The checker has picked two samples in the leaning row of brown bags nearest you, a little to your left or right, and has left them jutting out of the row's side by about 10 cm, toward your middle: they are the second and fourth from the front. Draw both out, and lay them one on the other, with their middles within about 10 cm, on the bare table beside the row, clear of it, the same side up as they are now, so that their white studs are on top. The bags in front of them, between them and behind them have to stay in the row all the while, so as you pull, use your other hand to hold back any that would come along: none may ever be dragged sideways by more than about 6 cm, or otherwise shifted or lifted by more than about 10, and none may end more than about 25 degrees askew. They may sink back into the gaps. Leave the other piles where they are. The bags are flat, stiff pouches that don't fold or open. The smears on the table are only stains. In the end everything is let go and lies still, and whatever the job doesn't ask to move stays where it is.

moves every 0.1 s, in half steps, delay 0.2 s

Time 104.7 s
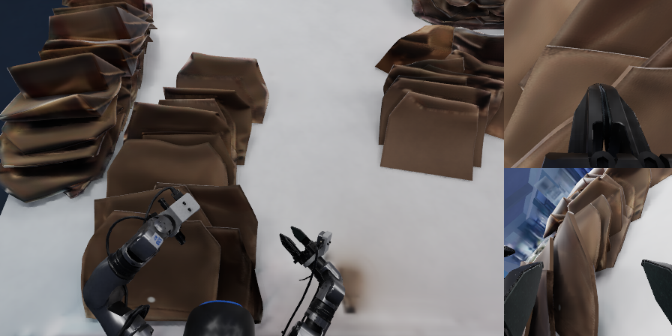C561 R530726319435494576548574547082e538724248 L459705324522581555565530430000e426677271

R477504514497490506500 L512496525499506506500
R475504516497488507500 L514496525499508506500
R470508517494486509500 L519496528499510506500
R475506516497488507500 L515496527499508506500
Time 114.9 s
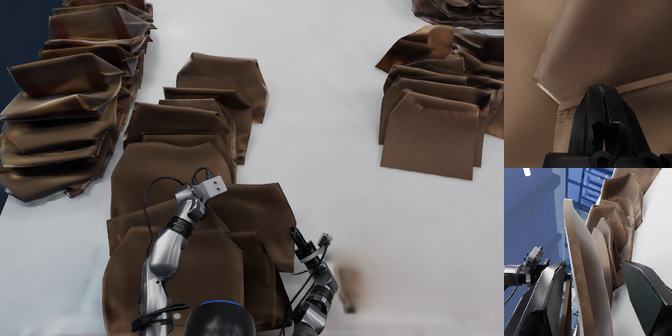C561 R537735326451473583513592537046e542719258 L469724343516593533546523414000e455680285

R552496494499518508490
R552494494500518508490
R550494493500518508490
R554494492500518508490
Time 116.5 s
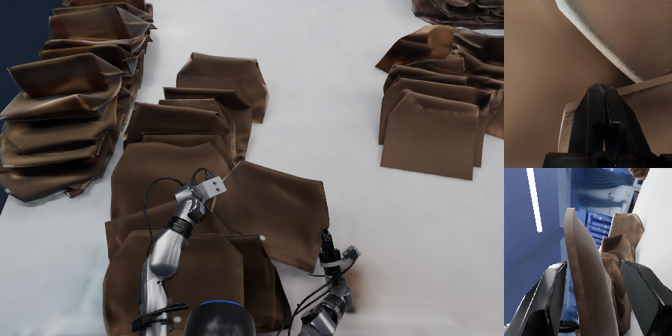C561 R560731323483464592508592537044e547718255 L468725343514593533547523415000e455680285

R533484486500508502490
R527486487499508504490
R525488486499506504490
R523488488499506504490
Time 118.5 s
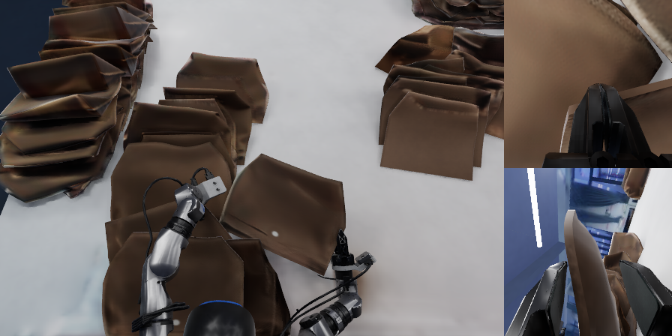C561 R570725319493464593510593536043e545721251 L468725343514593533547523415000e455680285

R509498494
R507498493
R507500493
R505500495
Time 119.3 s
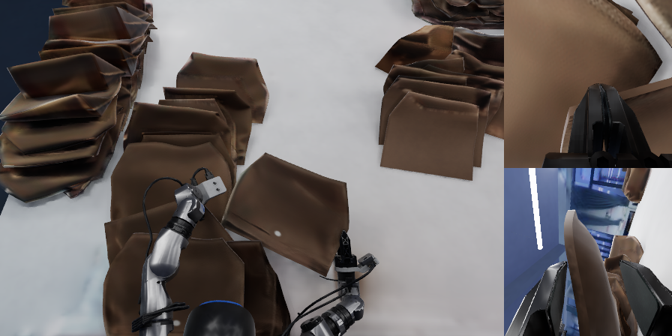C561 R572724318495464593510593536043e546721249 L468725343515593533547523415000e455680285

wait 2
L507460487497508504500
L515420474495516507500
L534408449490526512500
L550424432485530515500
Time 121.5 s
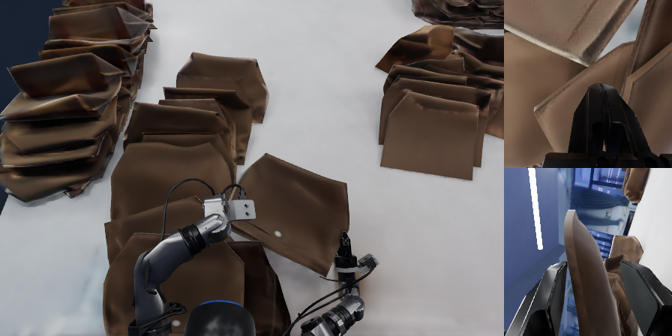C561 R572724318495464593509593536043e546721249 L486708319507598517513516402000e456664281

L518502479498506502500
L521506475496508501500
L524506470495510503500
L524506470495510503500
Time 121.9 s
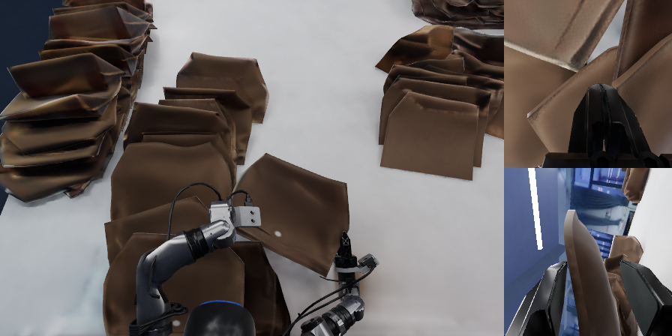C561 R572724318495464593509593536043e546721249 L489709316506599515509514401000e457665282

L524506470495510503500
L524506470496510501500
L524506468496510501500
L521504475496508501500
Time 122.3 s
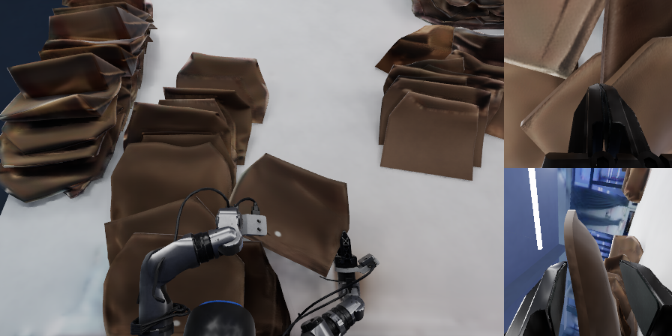C561 R572724318495464593509593536043e546721249 L492710311504599512503512401000e459665282

L519506475496508501500
L519506475496508501500
L520508469494508501500
L520510467493510503500
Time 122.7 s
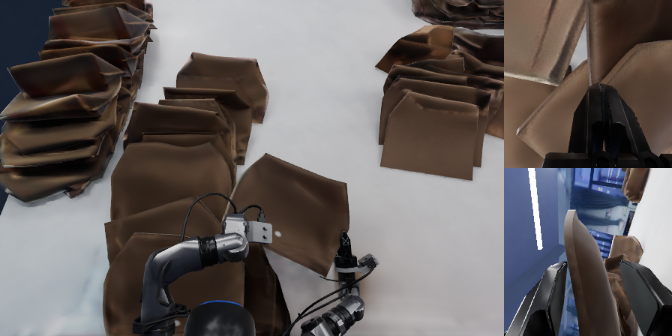C561 R572724318495464593509593536043e546721249 L495711307502599510498511401000e461665281

L520510467493510503500
L520512467493510503500
L520510467496510501500
L517508475496508501500
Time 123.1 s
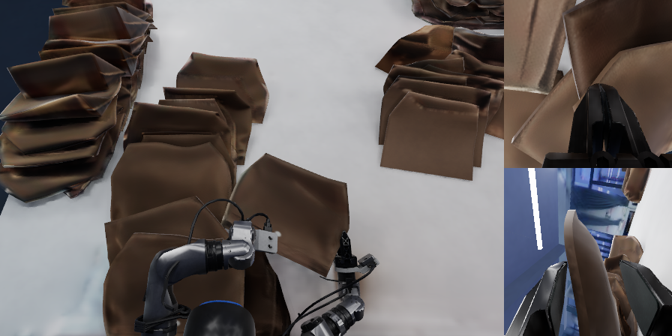C561 R572724318495464593509593536043e546721249 L498713302500600508492508401000e464665281

L513512476494508501500
L513518474494508501500
L514522470494508501500
L514522468493510503500e515504499
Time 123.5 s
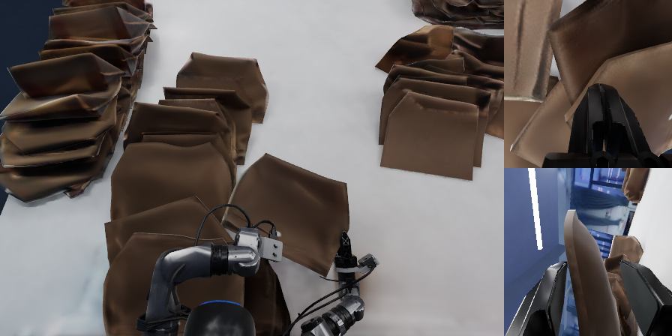C561 R572724318495464593509593536043e546721249 L500714298498600506487506401000e466666281

L514520468493508503500e515502497
L512520468493508503500
L511520472493508503500
L509516475494506501500
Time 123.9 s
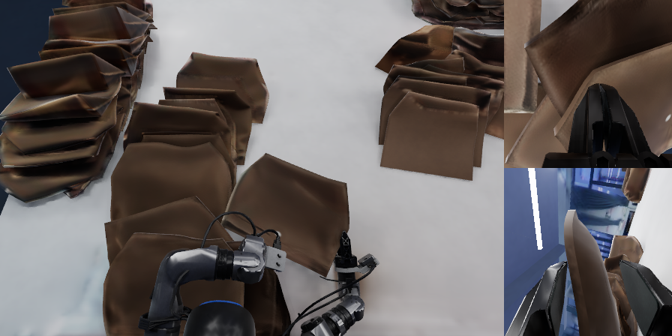C561 R572724318495464593509593536043e546721249 L503718294496600505482504402000e468667281

L508516479494506501500
L505518483494506501500
L505520483496506501500
L505520485496504499500
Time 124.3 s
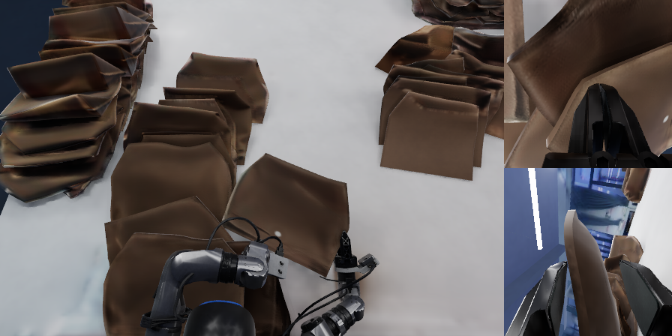C561 R572724318495464593509593536043e546721249 L503721291494600503479502402000e470669281

L505518485496504499500e504502499
L505516487e505496497
L503516484494504501500
L503516486494502501500
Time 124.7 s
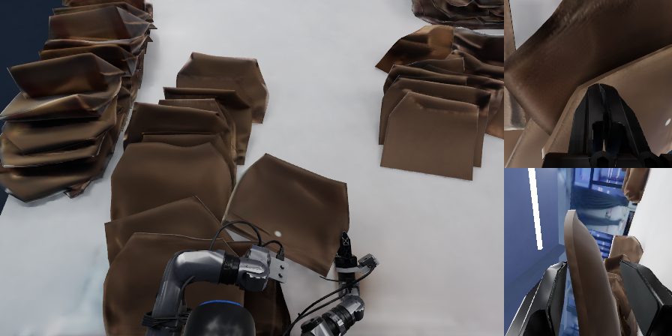C561 R572724318495464593509593536043e546721249 L504723289494600503476502403000e471670282

L504512489
L504512491496502499500
L504512489
L504510489
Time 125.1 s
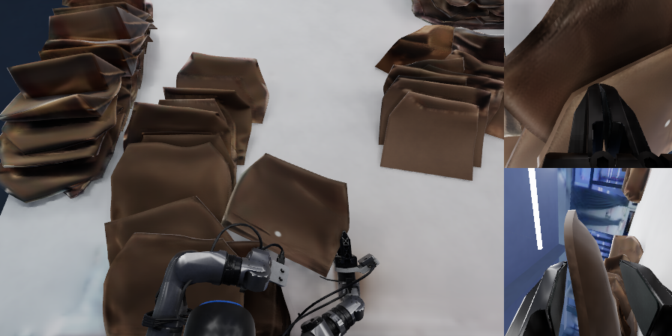C561 R572724318495464593509593536043e546721249 L504725288493600502475500403000e472670281

L502510488496502501500e505494497
L504508489494504499500e505490495
L502510488494502501500
L502512488494502499500
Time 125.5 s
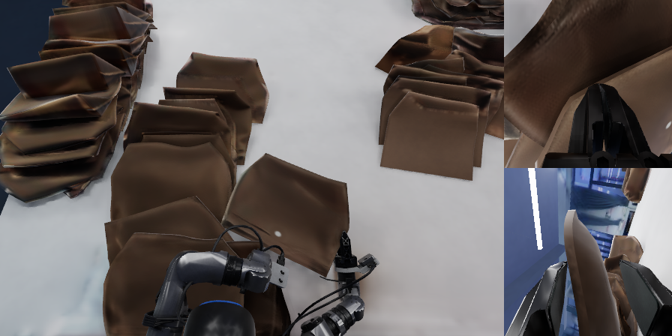C561 R572724318495464593509593536043e546721249 L504727287492600502474500404000e472670281

L504510491
L504512491
L502510488
L502510488496502499500e505494497
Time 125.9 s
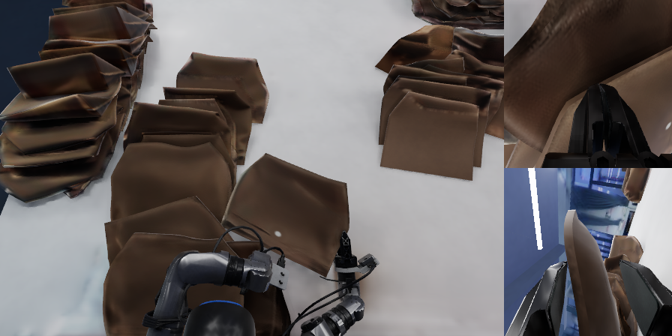C561 R572724318495464593509593536043e546721249 L504728287492600501473499404000e473669281

L504508489e507488495
L502506488494502501500
L501506492494500499500
L501504494
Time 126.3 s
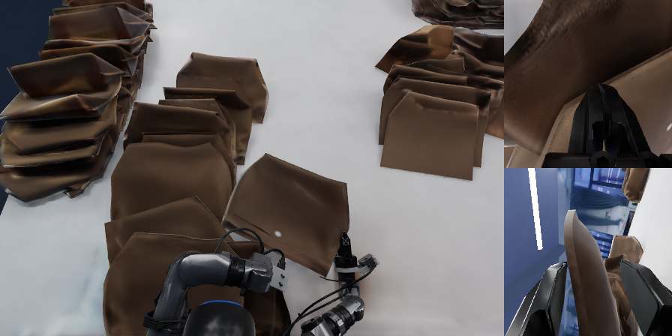C561 R572724318495464593509593536043e546721249 L504729286492600502472499404000e473669280

L503502494
L501502494
L503502494
L503502496
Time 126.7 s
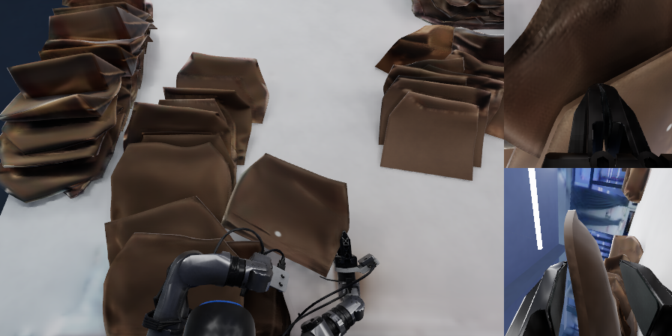C561 R572724318495464593509593536043e546721249 L504729286492600501471499404000e473668280

hold
hold
hold
hold
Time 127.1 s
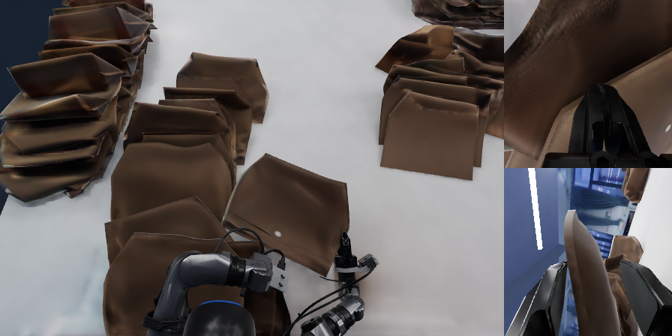C561 R572724318495464593509593536043e546721249 L504730285492600500472498404000e473669280

L500512500
L502524500
L502532500
L500524502
L497520506
L497522506
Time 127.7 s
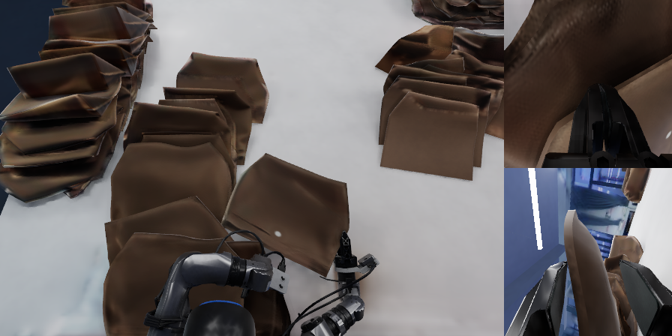C561 R572724318495464593509593536043e546721249 L505733284493600498472496404000e474672281

L485516505
L474508509
L464500509
L460500505e473484505
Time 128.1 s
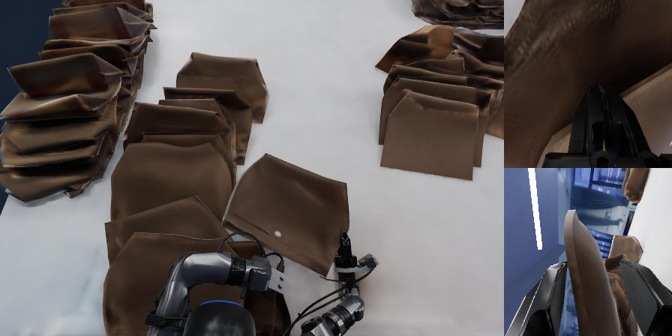C561 R572724318495464593510593536043e546721249 L504736285493600498472496404000e473674282

L465502502e479484502
L465502500
L467502500
L463502503
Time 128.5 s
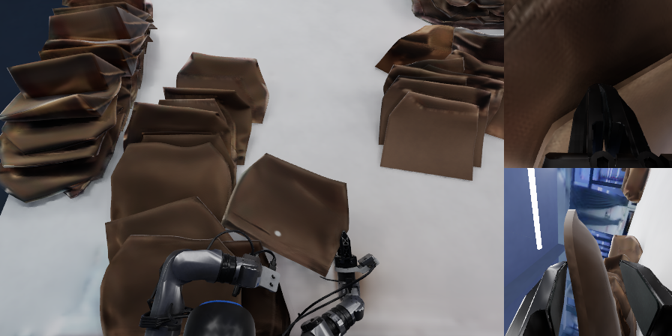C561 R572724318495465593510593536043e546721249 L499736286494600500472498404000e468672283

L467500504
L469502502
L471502503
L475502503
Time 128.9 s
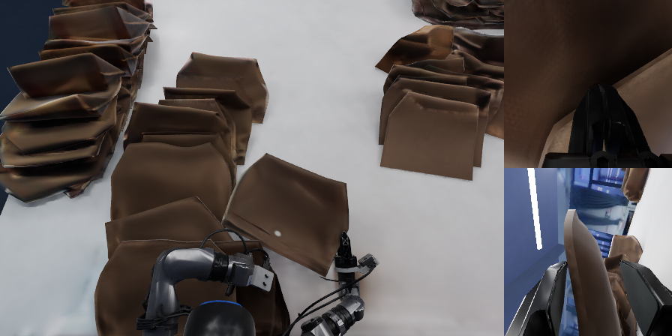C561 R572724318495465593509593536043e546721249 L495736286494600499472497404000e464671283

L477502504
L477502504
L477502504
L477500504
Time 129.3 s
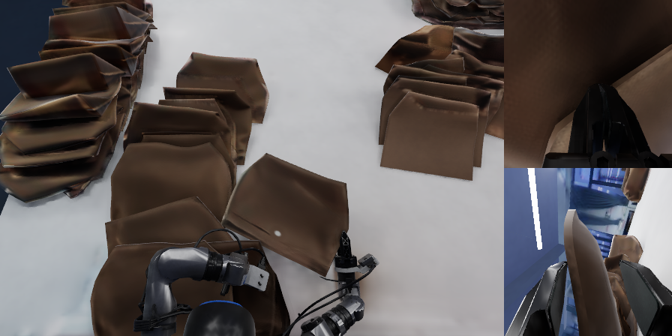C561 R572724318494465593509593536043e546721249 L492736286495600499472497404000e461671283

L479502504
L479502504
L481502504
L479500504503500507500
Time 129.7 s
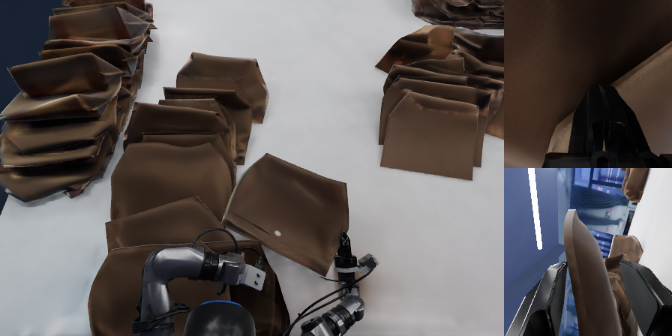C561 R572724318495465593509593536043e546721249 L490736287495600499471497404000e459670283

L481500504501500506500
L479500504
L481502504
L483502505
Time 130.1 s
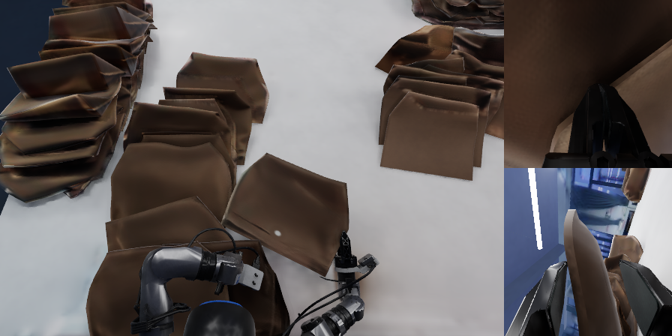C561 R572724318495464593509593536043e546721249 L488736287494600499472497404000e458670283

L483502505
L481500504
L479500504503500505500
L479500504
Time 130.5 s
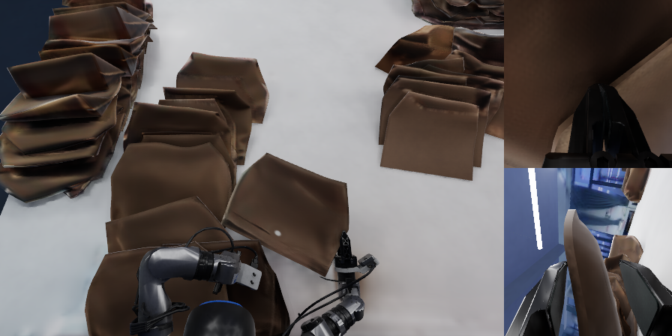C561 R572724318495464593509593536043e546721249 L487736287495600498471497404000e456670283

L483500503
L487502504
L491502502
L491500502
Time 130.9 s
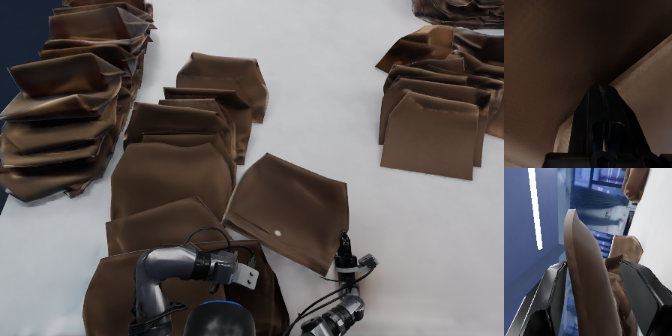C561 R572724318495464593509593536043e546721249 L485736287494600499472497404000e455669283

L491500502
L491500502
L491502502
L493500503
L496500501
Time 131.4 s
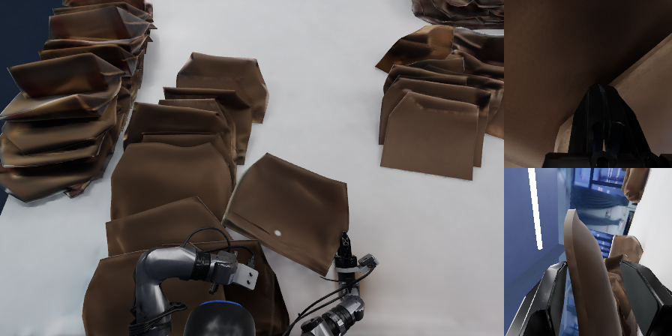C561 R572724318495464593509593536043e546721249 L485736287494600499471497404000e455669283

hold
hold
hold
hold
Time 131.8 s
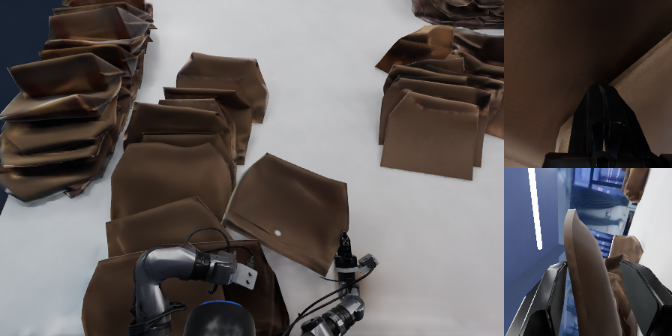C561 R572724318495464593509593536043e546721249 L484736288492600499471497404000e455669283

hold
L498458500
L496414499
L466404496498498487500
L441422487495498475500
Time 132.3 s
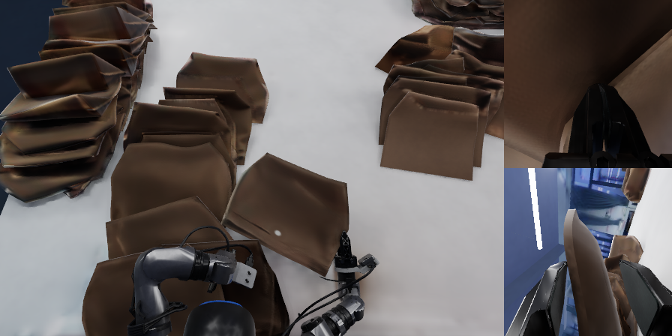C561 R572724318495464593509593536043e546721249 L483732289491600501472498404000e453667281

L441460487495500475500
L462488485497506485500
L476502487498508489500
L473500493498504487500e450520474
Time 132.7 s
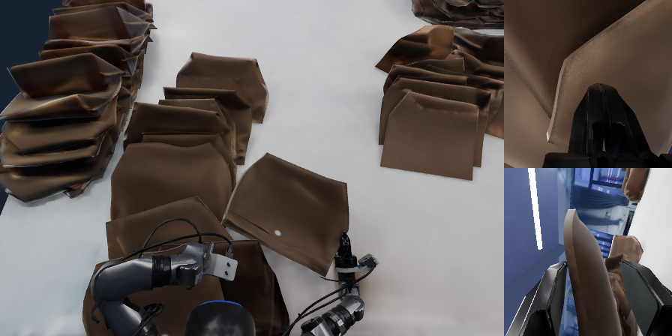C561 R572724318495464593509593536043e546721249 L473719288503600500478501403000e437659272

L475498493498502487500e451522470
L476498496500504488500
L478496498503504486500
L484498497500504490500
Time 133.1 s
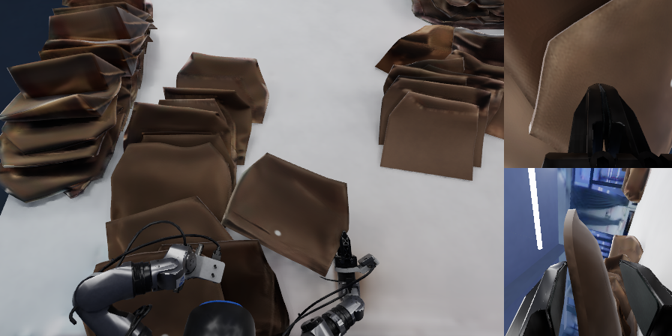C561 R572724318495464593509593536043e546721249 L467719287509600498479501402000e429661267

L483502493500504492500
L481504492500504490500
L473506491500502488500
L475506491498504487500
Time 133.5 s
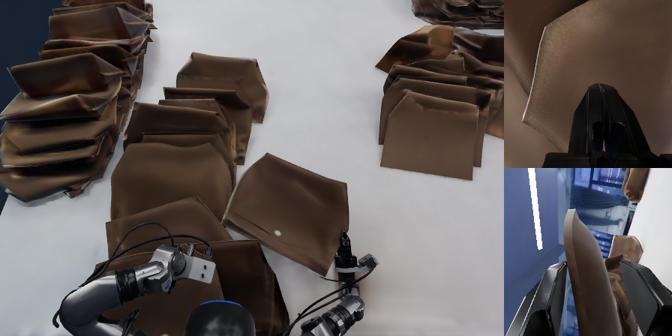C561 R572724318495464593509593536043e546721249 L463719286516599500480503402000e423664261

L476506489498506489500
L475506491498506489500
L473506493500504490500
L481504494500504492500
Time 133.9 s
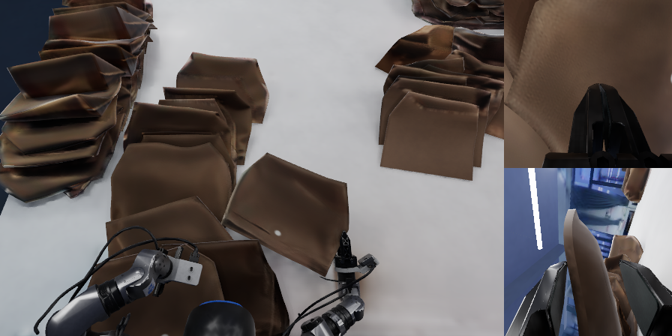C561 R572724318495464593509593536043e546721249 L457719285523597500482504402000e417668253

L481504492500504492500
L480506490500504490500
L474506489500502490500
L474506487500502490500
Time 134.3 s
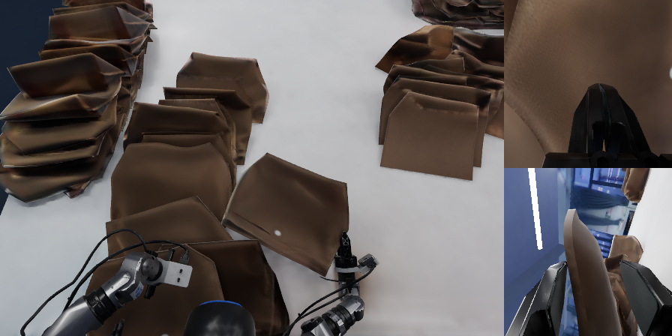C561 R572724318495464593509593536043e546721249 L452720284528596500482505402000e415671247

L474506487500502490500
L472506487500504490500
L474506487500504490500
L481504490500504492500
